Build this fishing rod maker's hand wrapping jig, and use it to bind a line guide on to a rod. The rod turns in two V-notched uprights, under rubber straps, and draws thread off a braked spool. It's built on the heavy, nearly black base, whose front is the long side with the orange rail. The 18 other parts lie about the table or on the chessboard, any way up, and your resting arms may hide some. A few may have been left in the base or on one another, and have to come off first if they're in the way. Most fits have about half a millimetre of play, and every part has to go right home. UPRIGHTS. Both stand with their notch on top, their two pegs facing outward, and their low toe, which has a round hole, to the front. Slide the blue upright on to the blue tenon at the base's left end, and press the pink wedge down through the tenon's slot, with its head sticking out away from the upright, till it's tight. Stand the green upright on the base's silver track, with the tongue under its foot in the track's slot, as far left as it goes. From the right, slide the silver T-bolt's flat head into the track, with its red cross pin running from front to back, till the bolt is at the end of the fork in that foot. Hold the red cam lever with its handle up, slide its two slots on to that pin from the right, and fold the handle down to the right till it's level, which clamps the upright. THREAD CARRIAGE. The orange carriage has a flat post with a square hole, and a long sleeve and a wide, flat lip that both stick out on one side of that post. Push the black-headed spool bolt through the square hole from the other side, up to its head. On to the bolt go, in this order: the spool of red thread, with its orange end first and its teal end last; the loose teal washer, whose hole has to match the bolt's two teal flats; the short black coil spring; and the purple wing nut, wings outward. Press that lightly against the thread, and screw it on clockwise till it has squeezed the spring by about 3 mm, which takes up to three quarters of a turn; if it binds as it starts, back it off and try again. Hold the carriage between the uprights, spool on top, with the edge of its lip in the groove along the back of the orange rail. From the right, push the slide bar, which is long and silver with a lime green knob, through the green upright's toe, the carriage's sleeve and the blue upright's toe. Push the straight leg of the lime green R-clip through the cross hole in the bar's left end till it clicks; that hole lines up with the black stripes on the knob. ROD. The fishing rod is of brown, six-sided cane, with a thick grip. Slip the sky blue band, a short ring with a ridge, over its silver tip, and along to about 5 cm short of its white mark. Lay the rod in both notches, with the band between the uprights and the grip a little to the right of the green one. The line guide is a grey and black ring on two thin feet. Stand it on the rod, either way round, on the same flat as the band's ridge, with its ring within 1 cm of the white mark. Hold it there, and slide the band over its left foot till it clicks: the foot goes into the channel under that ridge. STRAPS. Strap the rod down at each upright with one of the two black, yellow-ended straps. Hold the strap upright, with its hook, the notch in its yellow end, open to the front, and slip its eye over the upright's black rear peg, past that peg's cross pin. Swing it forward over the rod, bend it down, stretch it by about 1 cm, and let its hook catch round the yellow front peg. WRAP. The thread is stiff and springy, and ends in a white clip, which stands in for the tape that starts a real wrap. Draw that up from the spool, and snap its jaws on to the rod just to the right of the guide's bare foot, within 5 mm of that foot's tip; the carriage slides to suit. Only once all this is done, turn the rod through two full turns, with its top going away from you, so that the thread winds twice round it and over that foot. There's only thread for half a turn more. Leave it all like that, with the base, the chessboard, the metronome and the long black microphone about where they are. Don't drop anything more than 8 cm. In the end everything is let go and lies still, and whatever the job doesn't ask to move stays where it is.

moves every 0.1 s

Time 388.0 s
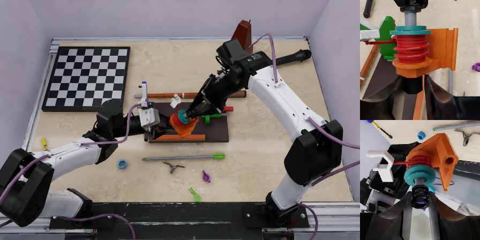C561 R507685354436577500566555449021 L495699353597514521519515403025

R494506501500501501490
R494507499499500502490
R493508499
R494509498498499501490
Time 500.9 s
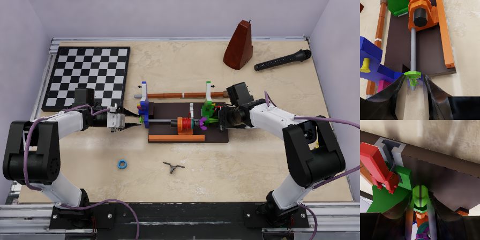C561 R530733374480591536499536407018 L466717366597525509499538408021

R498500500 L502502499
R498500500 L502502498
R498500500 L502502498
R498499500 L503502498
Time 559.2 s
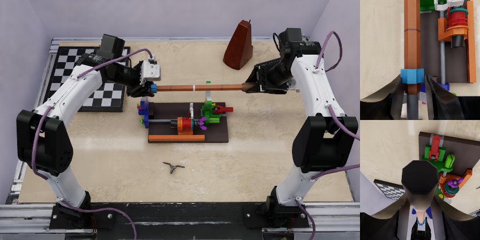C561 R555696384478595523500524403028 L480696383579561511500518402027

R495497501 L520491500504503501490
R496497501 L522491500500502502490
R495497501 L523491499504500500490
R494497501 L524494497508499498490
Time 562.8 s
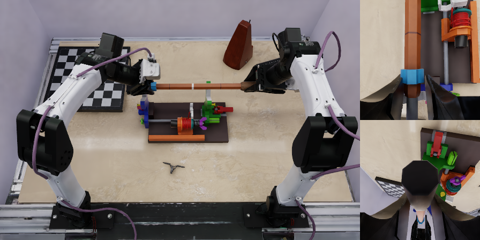C561 R554696385476594524499525403028 L480695384579560512500519402027

R502500499 L502505499
R503501499 L501504500
R503502500 L500504500
R503503500 L499502501
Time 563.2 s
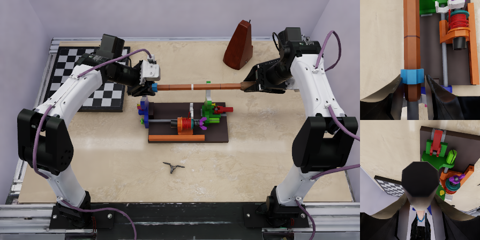C561 R554695384475594524500524403028 L480696384581558510499519402027

R503503501 L499502501
R503503501 L498501501
R504503501 L498501501
R504503501 L498500501
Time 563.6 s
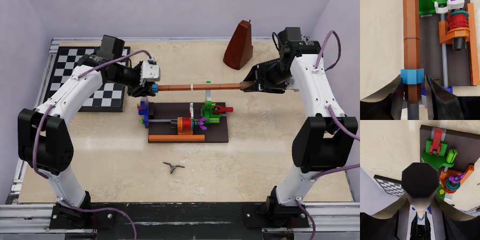C561 R553695384475594524500525403028 L481696383581558510498519402027

R504503501 L498500501
R504503501 L498500501
R504503501 L498500501
R504503501 L498500501
R504503501 L498500501
R504503501 L503495497498497501490
R504502501 L509490492495494501490
R504502500 L510490493502497500490
R504502501 L510490495509501498490
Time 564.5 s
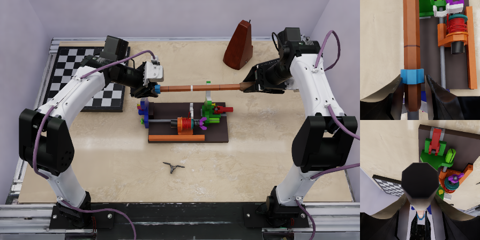C561 R553695384474594523501524403028 L483697382580559510499519402027

R504501502 L506489498504502501490
R504501503 L504487500495501505490
R505501503 L505488501499497505490
R506501503501502498490 L506491500506494503490
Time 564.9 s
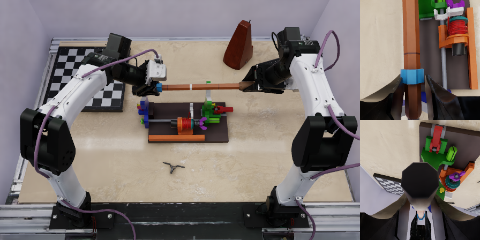C561 R553695384473594523500524403028 L485695383579561511498520402027

R505502501 L504495496505496500490
R504502501 L499492498500498498490
R502501502 L497487502498499497490
R502501502 L498488503498499497490
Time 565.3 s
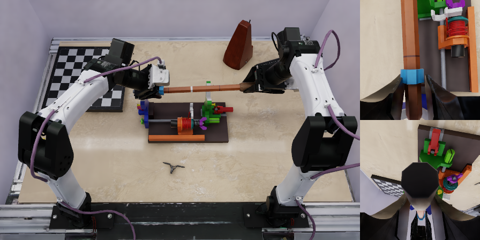C561 R553695384475594523502524403028 L485697381578561513499522403027

R501501502 L499488502498499497490
R501501502 L500488501498500497490
R501501502 L500488502498500497490
R501501502 L500488501498500497490
R502501501 L500490500498500497490
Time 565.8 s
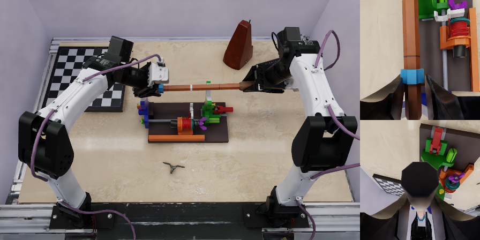C561 R553695385474594524501525403028 L485695382578561514499523403027

R502502500 L501495498498500498490
R502502499 L501498497
R502502499 L501499497
R502502499 L501499498
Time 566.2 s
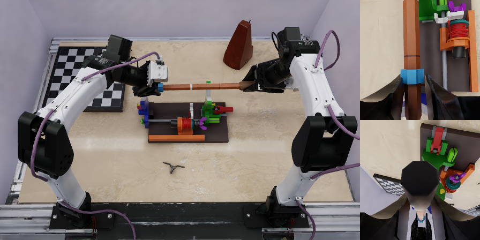C561 R553695385474594524500525403028 L485694382579560513500522402027

R502502499 L501500498
R502502499
R502502499 L504500498498499499490
R502502499 L508501498496498499490
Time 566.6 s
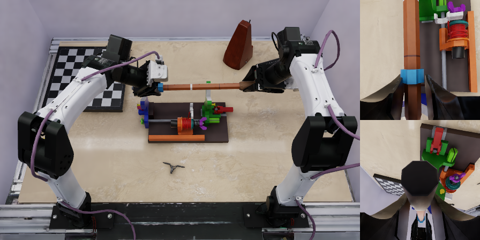C561 R553695385474594524500525403028 L485694382579560513500521402027

R502502499 L510501499501499498490
R502501499 L512500500506502498490
R502501499 L513499500503503500490
L515499500498503502490
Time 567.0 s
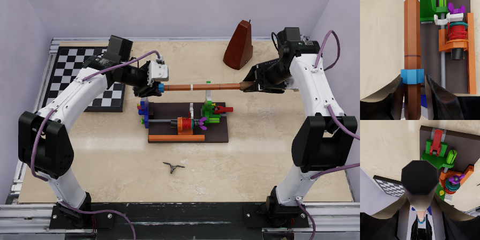C561 R553696385475594523500524403028 L486694382579560513501519402027

L516498500502501502490
L517498499507498501490
R496498499 L516498497504499498490
R494497499501498503490 L515498497500499496490
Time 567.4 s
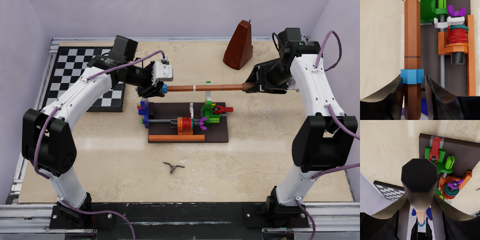C561 R556697385479595523500524403028 L488696382579561512502518402027

R492496499501499504490 L515493499504502497490
R492496499501499504490 L517492500509504498490
R493495500501499504490 L519492500505503500490
R494495500501499504490 L521491499501502501490
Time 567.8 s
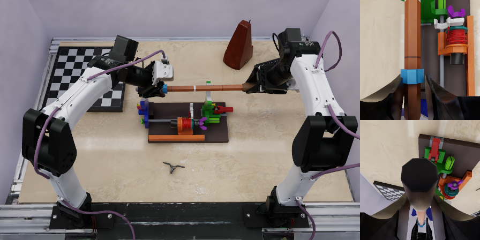C561 R556697384479595523500524403028 L488696382579561512502517402027

R494495500501499503490 L523492500505500500490
R493495500501499503490 L524494499509499498490
R492495499501498503490 L521496499507501497490
R490495499500498503490 L519495499505502496490
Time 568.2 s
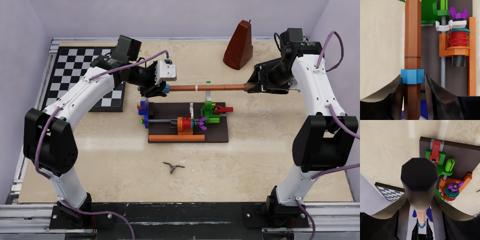C561 R557697385480595524499524403028 L490696383577562513503518402027

R489494499500498504490 L518492499504503497490
R489494499500498504490 L518492499504503497490
R489495499500498504490 L518492499504503497490
R489495499500498504490 L518492499504503497490
R490495499500499504490 L518492499504503497490
R490495499500499504490 L518492499504503497490
R490495499500499504490 L518492499504503497490
R490495499500499504490 L518492499504503497490
R490495499500499504490 L518492499504503497490
R490495499500499504490 L518492499504503497490
R490495499500498504490 L518492499504503497490
R490495499500498504490 L518492499504503497490
R490495499500499504490 L518492499504503497490
R490495499500499504490 L513494500504503497490
R490495499500499504490 L509495501504503497490
R490495499500498504490 L509495501504503497490
R490495499500498504490 L506497500504503497490
R491495499500498504490 L504498500503503497490
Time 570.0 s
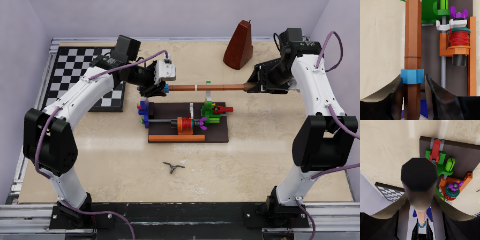C561 R557697385480595523499524403028 L489696383578562513503518402027

R492495499501498504490 L503499500503503497490
R493495499501498503490 L502501499503503497490
R495495499501498503490 L501502499503503498490
R497496499 L500504499503503498490
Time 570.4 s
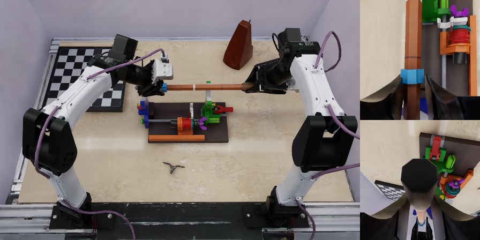C561 R555697385478595523499524403028 L488695383578561513503518402027

R498496500 L501504498503503498490
R499497500 L503504498503503499490
R501498500 L504504497503502499490
R502498500 L505504497503502499490
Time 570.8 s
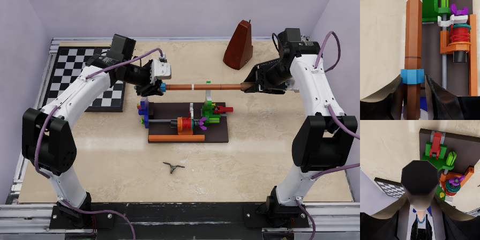C561 R554696385476594523499524403028 L487696384579560513503517402027

R502498500 L505504497503502499490
R502498500 L505503498503502499490
R502499500 L505501498503502499490
R502499500 L505499499503502500490
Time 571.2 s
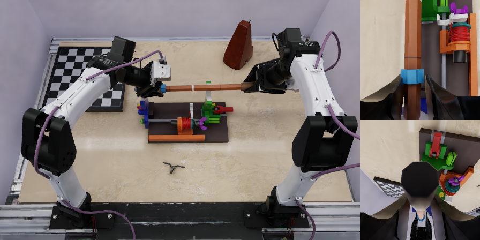C561 R554696385476594523500524403028 L487697383579560513502518402027

R502499500 L505498499503502500490
R502500500 L504498499502502500490
R503500500 L503498498
R509503501500502496490 L495502501
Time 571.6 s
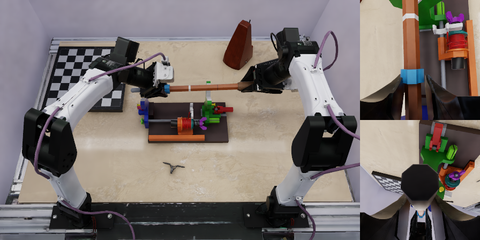C561 R551695384471593523501524403028 L490696382581557511499520402027

R512503501500503495490 L491503503500497503490
R511503501500503495490 L492503503500497503490
R510504501500502495490 L498499500498496503490
R510504501499502495490 L503497498496495503490
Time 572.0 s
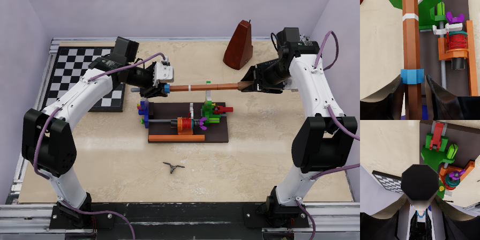C561 R551695384471593524501525403028 L490695382581557511499520402027

R510505501499502495490 L506496496495494503490
R509505502499502496490 L509494496494494502490
R508505503500502496490 L510491496495494501490
R507504504500502497490 L509489497496495500490
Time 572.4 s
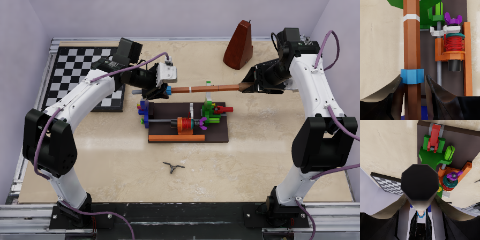C561 R552695383473594522502524403028 L492696381579560511502516401027

R506503504500502498490 L509488499503499499490
R504503505 L509488501510502498490
R503502505 L509487501504503501490
R502503504 L509488500496503503490
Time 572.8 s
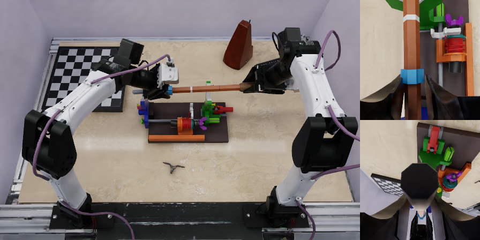C561 R553695383474594522501523403028 L493695381579560513501519402027

R502503504 L509489500500499503490
R502503504 L509494499506496502490
R501504501 L507501497504498500490
R500504500 L505499498499499498490
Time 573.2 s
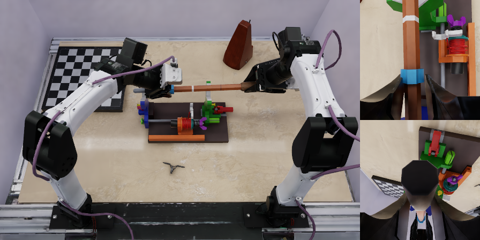C561 R554695384476594524502525403028 L494695381577561515501523403027

R498502501 L504494500496500497490
R498502501 L504494501496500497490
R498502501 L504494501496500497490
R498502501 L504494500496500497490
R498502501 L504495500496500498490
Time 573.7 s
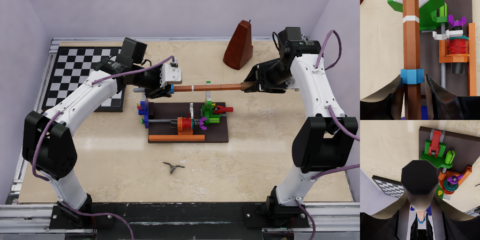C561 R554695384476594523501525403028 L494694381577561515501523403027

R498502501 L504495500496500498490
R499502501 L504497500496500498490
R500502501 L505499499497500498490
L504500498497501498490
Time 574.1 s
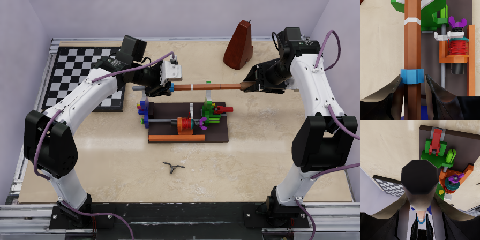C561 R553695384475594523500524403028 L494693382577561515503521402027

L504500497
L503499498
L503499498
L503499498
L502499498
L502499498
L502499498
L502499498
L502499498
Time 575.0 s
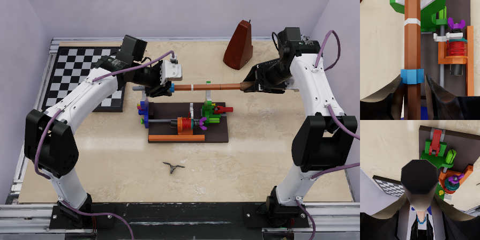C561 R553695384475594523500524403028 L494693381578561514502519402027

L502499498
L502499499
L501499499
L501499499
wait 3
L500498499501501500490
L498498499
L498498499
L498498499
L498498499
L498498499
L498498499
L498498499
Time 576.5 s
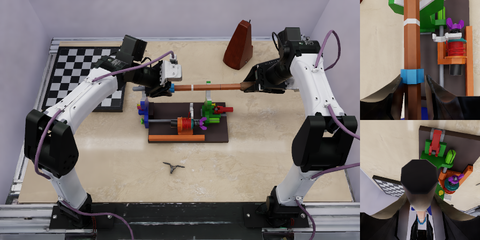C561 R553696384475594523501524403028 L494693381578561513501519402027

L498498499
L498498500
L498498500
L499498500
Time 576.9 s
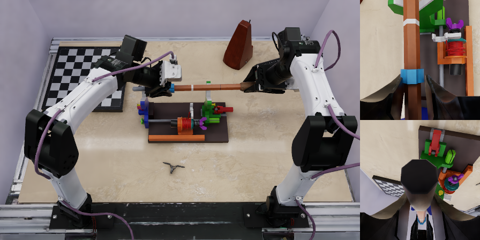C561 R553696384475594523501524403028 L494693381579561513501520402027

L499498500
L499498500
L499498500
L502499499497498499490
L504500497494496498490
L505500497493495498490
L505500499498498497490
L505500500504501497490
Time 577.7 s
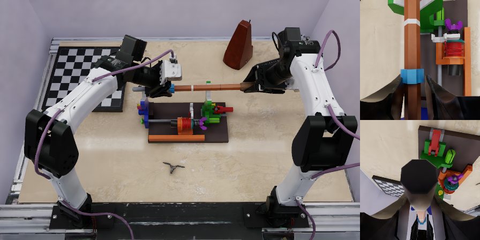C561 R553696384475594523501523403028 L494693381579561513502518402027

L506500501508503497490
L506500501512505497490
L506499501507505499490
L506498501501504501490
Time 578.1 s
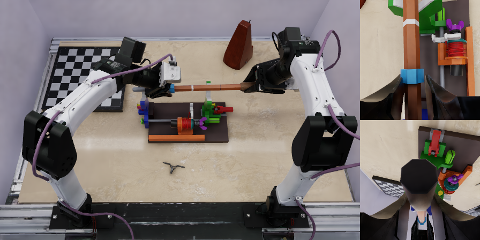C561 R554696384475594523501524403028 L494693381579559514500522402027

L506499501495503504490
L507500501491503505490
L507506501496500504490
L506511499501497503490
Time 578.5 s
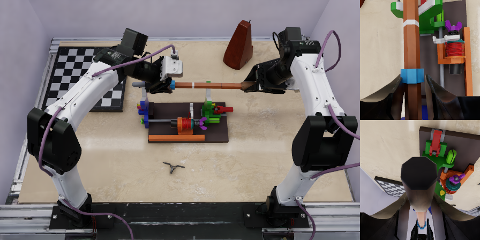C561 R554696384475594523498523403028 L495690382578562510498519402027

R498500499 L506512497507495502490
R498500499 L506512497510493502490
R497499499 L503508501506495501490
R497499500 L502507505500498499490
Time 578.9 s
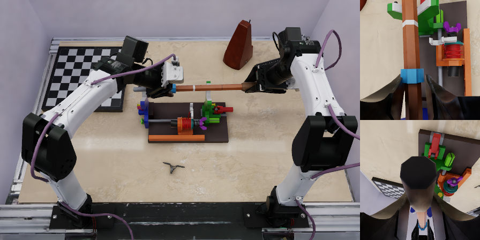C561 R555696384477594523502524403028 L495691379578560514500523403027

R498499500 L502508508
L503508508
L503508507
R498500499 L504509507
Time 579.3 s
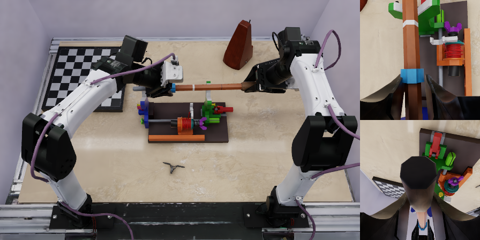C561 R554696385476594523501524403028 L495691379579560515501523403027

R498500499 L504509507
R498500499 L504509507
R498500499 L504509506
R498499498 L503508504
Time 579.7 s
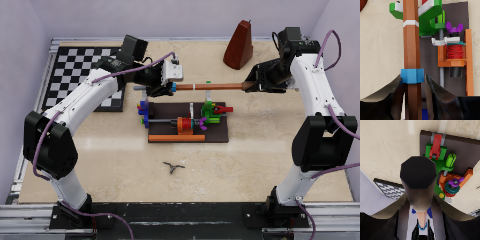C561 R555696385478595524500524403028 L496691381579560514501522402027

R497499498 L502506503
R496499498 L501505501
R496499498 L501504501
R496499498 L500504500
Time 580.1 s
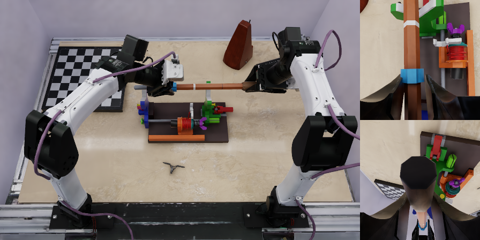C561 R555696385478595524500524403028 L496692381579559514501522402027

R496499497 L500504500
R496499497 L500504499
R496499497 L500504499
R496498497 L499503499
R496498498 L499503499
R496498498 L499503499
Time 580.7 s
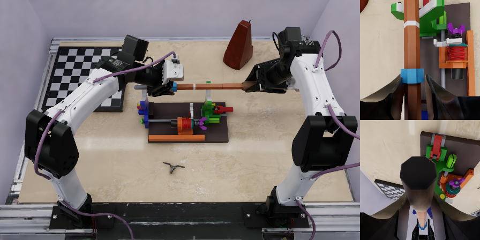C561 R555696385478595524499524403028 L496692381579559514501522402027

R497498498 L499503499
R498499498 L499504499
R499499498 L499504499
L499504499
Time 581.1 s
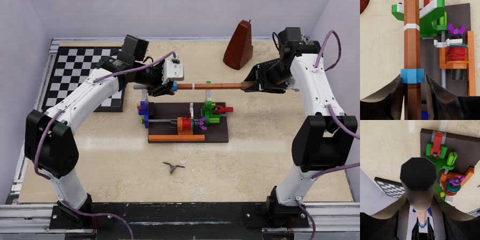C561 R554696385476594524499524403028 L496692381580559514501522402027

L499504499
L498504499
L498503500
L498503500
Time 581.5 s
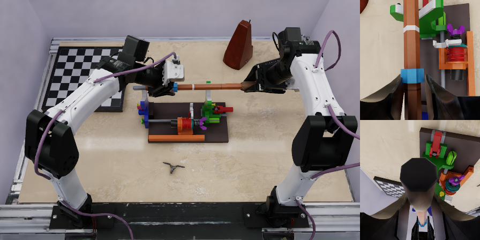C561 R554696385475594523500524403028 L497692381580559514501522402027

L497502500
L497502500
L497502501
R499500500 L498501500497499501490
R497500500499500498490 L498501500495499501490
R493501500496501498490 L494502501493500501490
R490502500494501498490 L491501502492500500490
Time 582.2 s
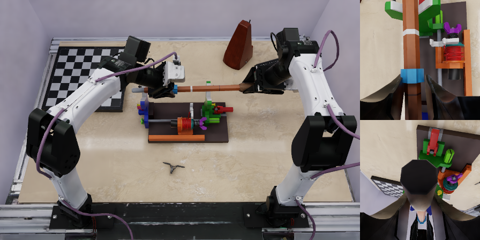C561 R552696383475595521501522402028 L497694380579561510500517401027

R489505502492503497490 L486500504491501499490
R489507504491503496490 L480500507491500498490
R490511505491504496490 L479503507491501498490
R491512505491504495490 L480506506492501498490
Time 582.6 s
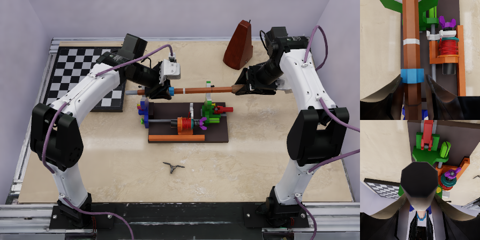C561 R547698383474596513501514401028 L494697380579561504500507400027

R497512504493504495490 L484503506495502498490
R500510504494503494490 L486501506496501498490
R502509505496503494490 L488499506498501498490
R502508505497502494490 L489498507499501498490
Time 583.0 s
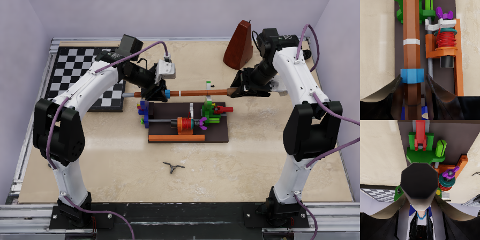C561 R543701382474596505499505400028 L490701381579561499499499400027

R503509506498502494490 L489498507499500498490
R504507506499502494490 L490497507
R505508507499502494490 L490497507500500498490
R505509507499501494490 L490498507499500498490
